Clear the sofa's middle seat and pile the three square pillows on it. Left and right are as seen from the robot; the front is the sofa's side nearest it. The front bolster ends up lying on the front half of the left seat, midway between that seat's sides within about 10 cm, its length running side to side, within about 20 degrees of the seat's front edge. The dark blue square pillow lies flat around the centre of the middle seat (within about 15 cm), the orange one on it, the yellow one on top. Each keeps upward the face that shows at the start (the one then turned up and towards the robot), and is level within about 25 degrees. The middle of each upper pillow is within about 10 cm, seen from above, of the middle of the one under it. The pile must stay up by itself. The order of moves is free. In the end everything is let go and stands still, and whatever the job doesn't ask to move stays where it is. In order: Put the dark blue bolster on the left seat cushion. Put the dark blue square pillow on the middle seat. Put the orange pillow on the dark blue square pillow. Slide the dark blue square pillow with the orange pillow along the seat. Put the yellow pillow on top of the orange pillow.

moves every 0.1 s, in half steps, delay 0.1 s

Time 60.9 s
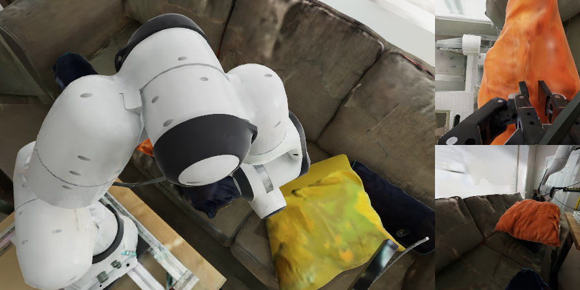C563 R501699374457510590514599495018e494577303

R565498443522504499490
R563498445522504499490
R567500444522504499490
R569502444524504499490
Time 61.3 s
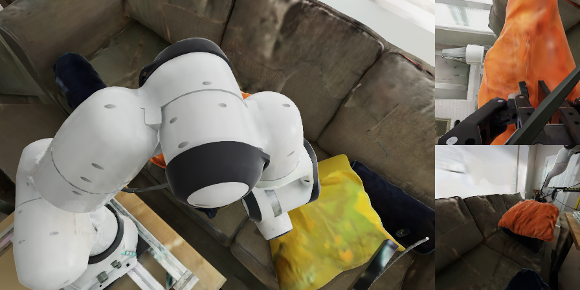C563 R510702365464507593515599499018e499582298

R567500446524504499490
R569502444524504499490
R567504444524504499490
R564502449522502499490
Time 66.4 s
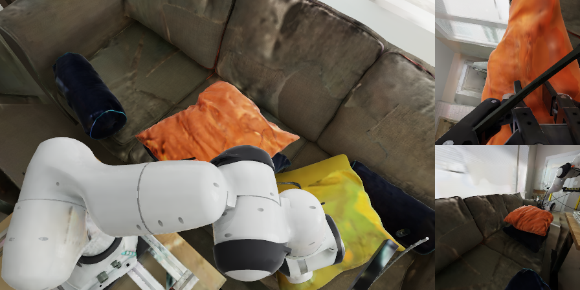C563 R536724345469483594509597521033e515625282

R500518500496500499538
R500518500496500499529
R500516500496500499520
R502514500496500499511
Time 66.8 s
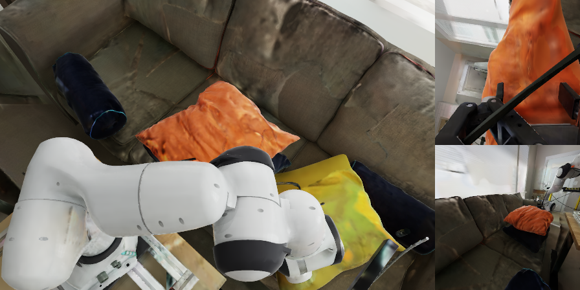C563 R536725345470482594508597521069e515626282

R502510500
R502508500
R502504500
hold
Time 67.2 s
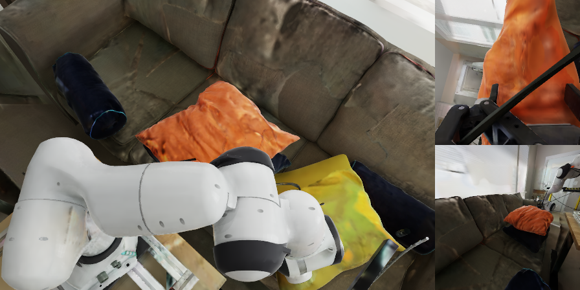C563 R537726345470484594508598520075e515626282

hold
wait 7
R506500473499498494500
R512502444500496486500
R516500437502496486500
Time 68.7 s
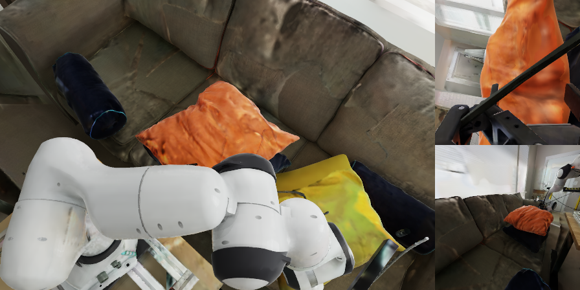C563 R536727334461489591516597519075e515626279

R441456466517472473500
R445466467518470473500
R442476462520468471500
R442492447524464466500
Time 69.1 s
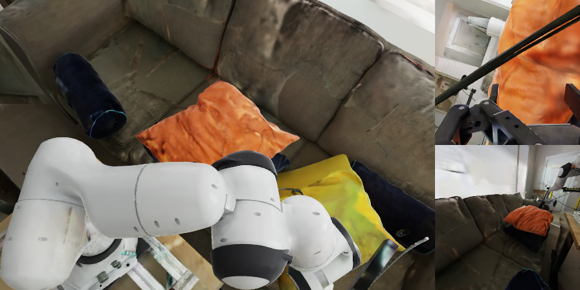C563 R528723327445491583525593527075e515623279

R449504438525462464500
R465520434527464464500
R475534433531464463500
R483554434533466461509
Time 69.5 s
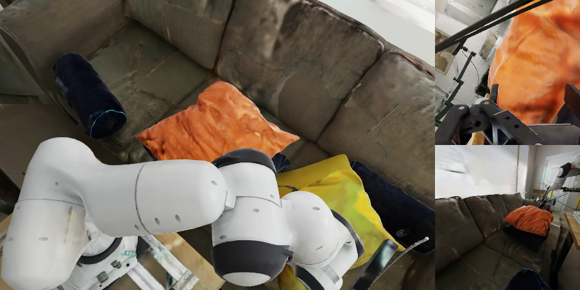C563 R521725319430496571535585539075e515624280

R489568435535468461509
R498580442535474461509
R505588449535478461500
R507572463528484470500
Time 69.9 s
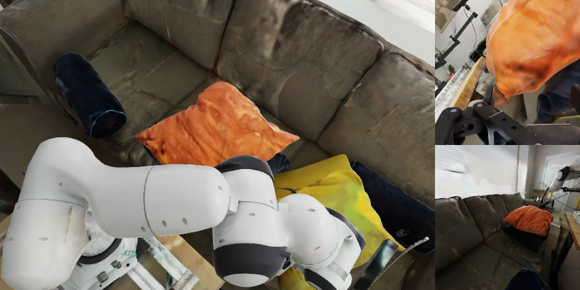C563 R520733310419503559543571555086e515631280

R512578470528488468500
R517584475529490464500
R516570484526494470500
R517576494526496468500
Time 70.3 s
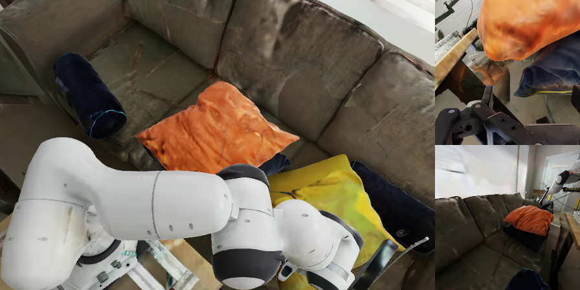C563 R521744305417511554550558565087e514639279

R519584503527498464500
R515568508524500468500e491536479
R515570522524502466500e494524483
R519572534523506462500
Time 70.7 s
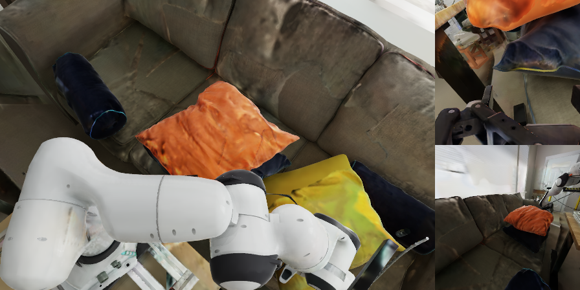C563 R524755304419521554557543569087e513643278

R516558530520506469500
R510554545520510467500
R509554561519516465500
R504542560518516471500
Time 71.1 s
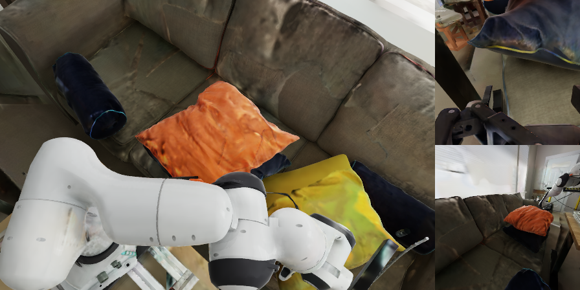C563 R528766308424532557565529570087e513645278

R502532574516520471500
R503524582514524468500
R503514578512522472500
R493508580511522474500
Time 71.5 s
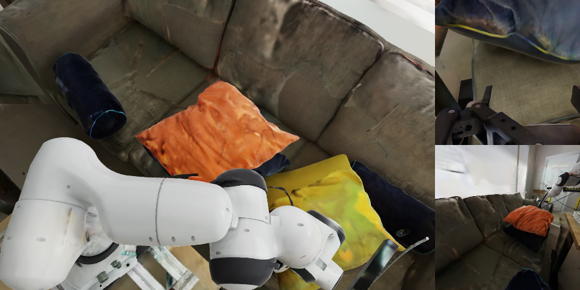C563 R531774317435541564574514566087e514643279

R486504575509518477500
R483504569507518479500
R479498553506514485500
R476496544505508491500
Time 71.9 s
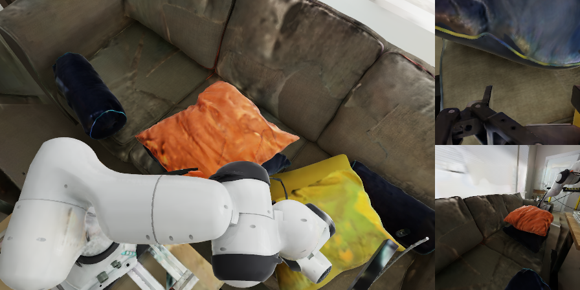C563 R532778327446547570580504560087e514639281

R475496536505506495500
R474496534506504497500
R476498532506504497500
R478500529506504497500
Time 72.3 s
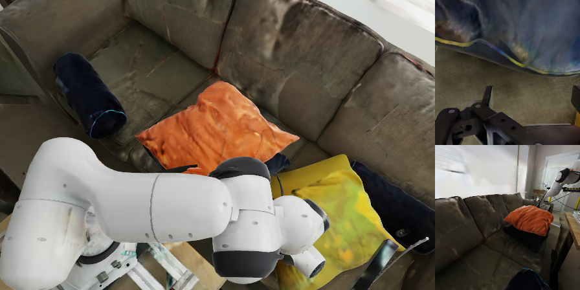C563 R530779330448548571581502558087e515637282

R478500529506504497500
R478500529506504497500
R480502529506504499500
R483500525506504499500
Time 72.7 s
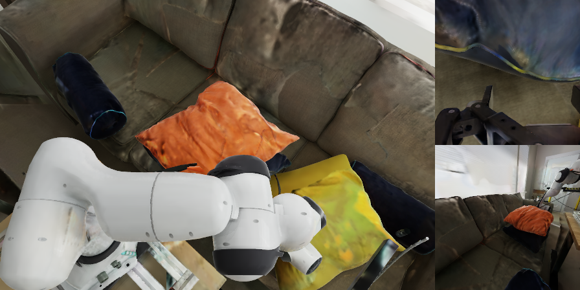C563 R529780333448548571581502558087e515637283

R484500518504504499500
R486500516504504499500
R488500514504504499500
R488498514506504499500
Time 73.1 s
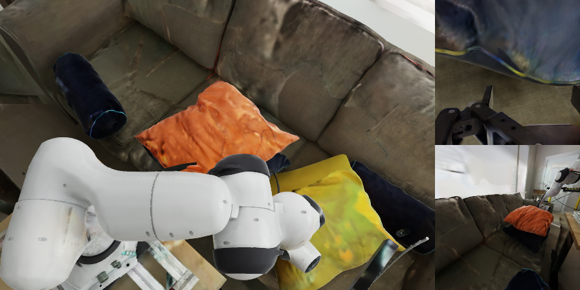C563 R528780334448548571581502558087e515637283

R488498514506504499500
R488498512
R491500507
R497500505
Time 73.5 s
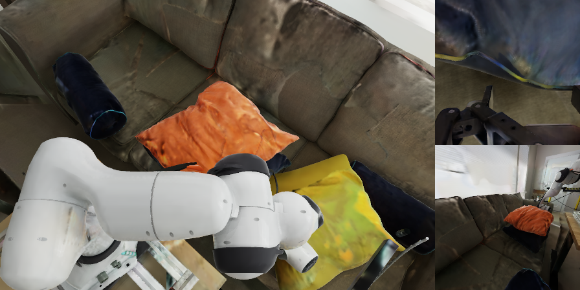C563 R527780335449547572582501557087e515637283

hold
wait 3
R492500513
R480506531
R470508547
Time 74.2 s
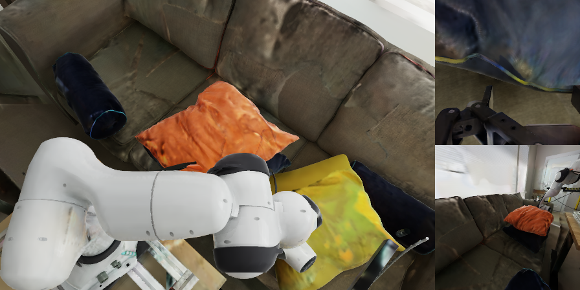C563 R526780336450546573582500557087e515637284

R463512554
R463514554498498500500
R466514549
R470512549
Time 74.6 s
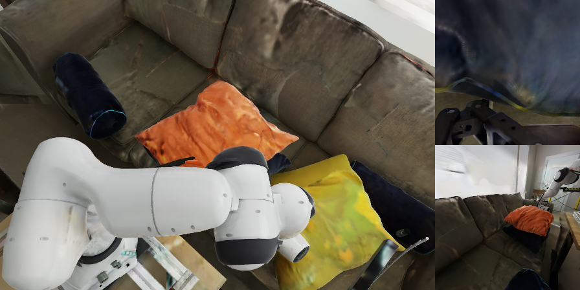C563 R523781342449547572582500558088e514637287

R466512559
R463512570502498502500
R461512580502496502500
R459512586502494502500
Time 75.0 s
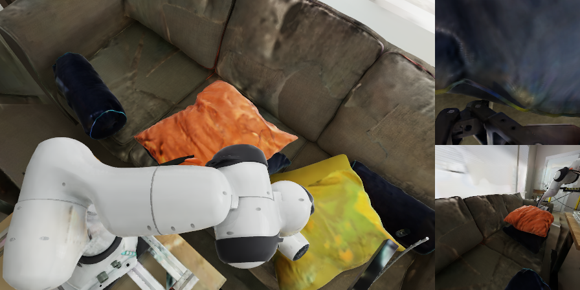C563 R522781343449548571582500558088e514636288

R460512590503494504500
R459514595503494504500
R457514595503496504500
R455518595501496506500
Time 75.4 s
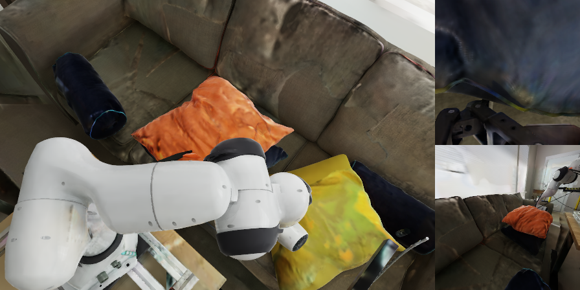C563 R521781349448549570580498561088e514636291

R456516593501496506500e489528550
R452516608503494508500
R451516612501494508500
R458514603501494508500
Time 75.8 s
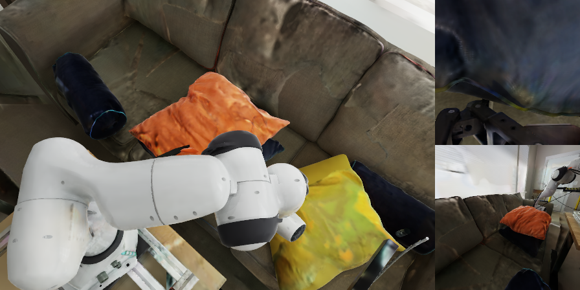C563 R519781355446550568578498563087e514636296

R453514614501494510500e484536557
R449516626501492510500
R448518622501492510500
R456518607499494508500
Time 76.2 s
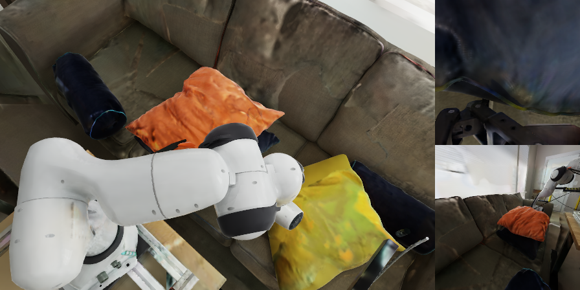C563 R516781364444549567575498566088e513637300

R463520594501496508500
R466520588501498508500
R468520587501498508500e479542541
R463520600501498510500
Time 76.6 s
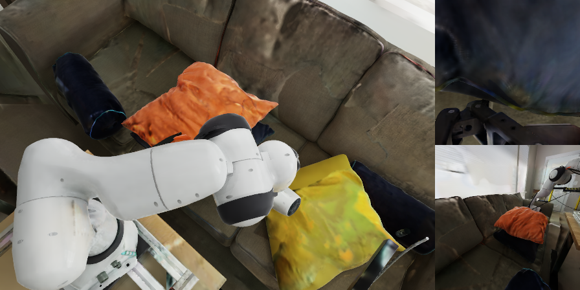C563 R513781371441550564573498569088e511637305

R459520609501496510500
R455518613501496510500e471550554
R451520628501494510500
R449520624501494510500e466554561
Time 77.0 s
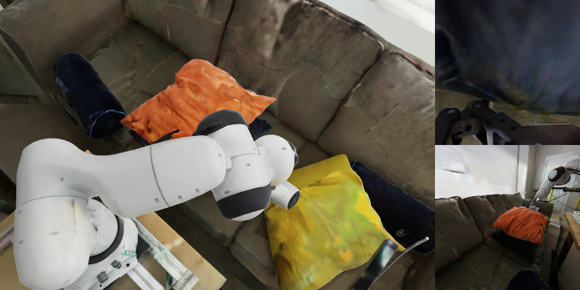C563 R513781375440550563571497570088e510639308

R444520635502494512500
R450518620499494510500e464556562
R448520620500496512500
R452520604500496512500
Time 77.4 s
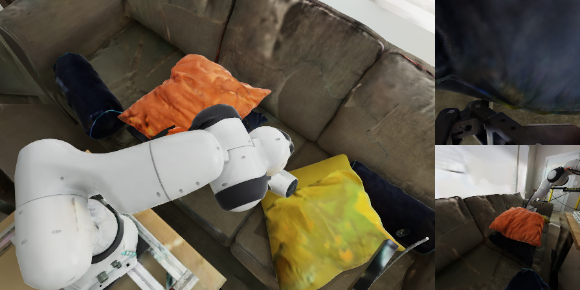C563 R510782385438550561569497572088e508640313

R459520580501498510500
R464520563501500510500
R462518564504502512500e475550526
R460520572504500512500
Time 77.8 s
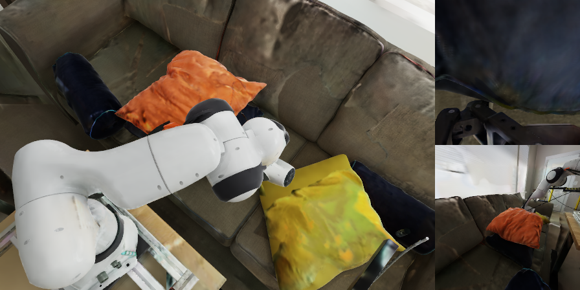C563 R508782391437551559567498574088e506642318

R460518574502500512500
R462518572501500510500
R464520563501502510500
R467520555501502510500
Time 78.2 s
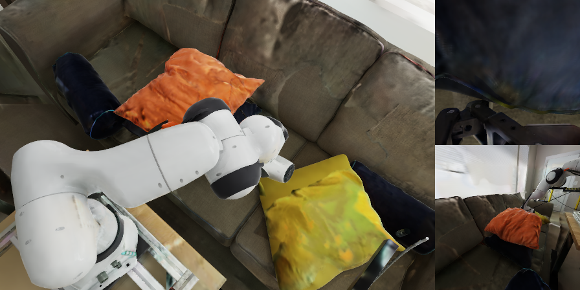C563 R507782394435550558566498575088e505644319

R470518549501504510500
R472516544501504510500
R472514544501504510500
R500500500500500500500
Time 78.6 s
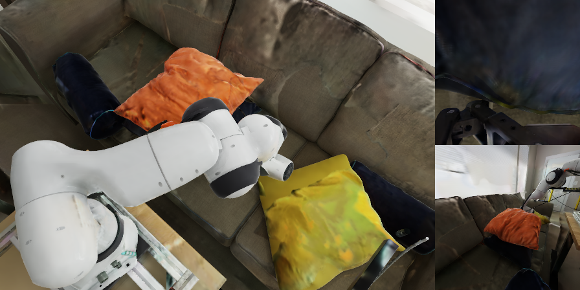C563 R507783395435550558566498575088e504644320

hold
R500498500
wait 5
R521492479497504506500
R543486460491510511500
R546484455492510513500
R559472447491514519500
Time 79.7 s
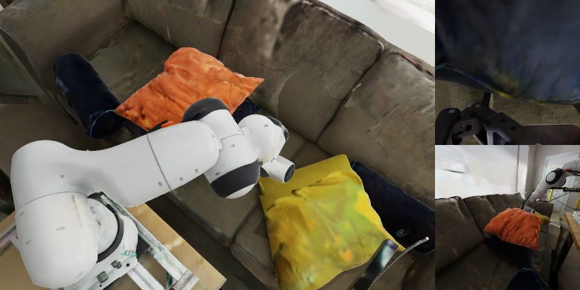C563 R509783393436551558567499574087e505644319

R565464447489518524500
R556466456491514521500
R544468468488520528500
R531470479485524534500
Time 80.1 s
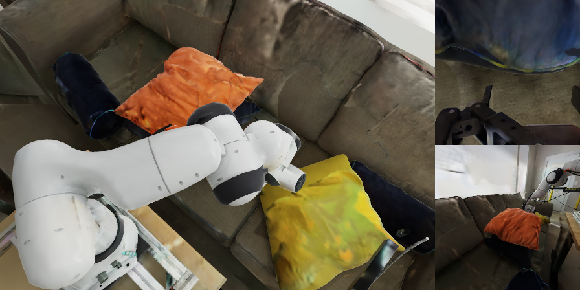C563 R518780386438550561572507569087e507643315

R522472487481528539495
R521472489479530541495
R521470491477532541493
R521466491478532543500
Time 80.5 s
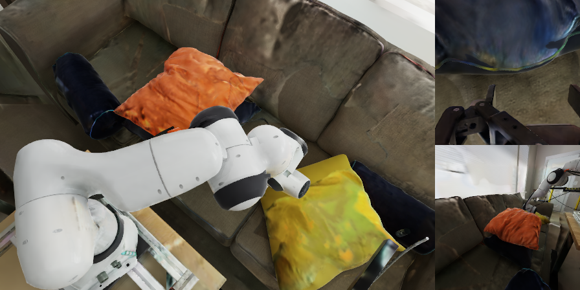C563 R522777385440546565579523557081e508642313

R521462493478532543495
R517460492478532543500
R513460492478532543495
R511460492478532543500
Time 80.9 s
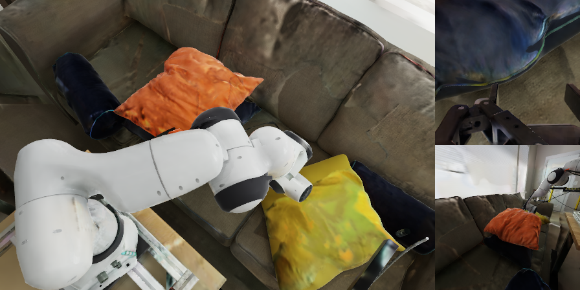C563 R525775385443543570581543539075e508641312

R507460493478532545495
R507462493478532545500
R505464495478534543500
R504466497478534543500
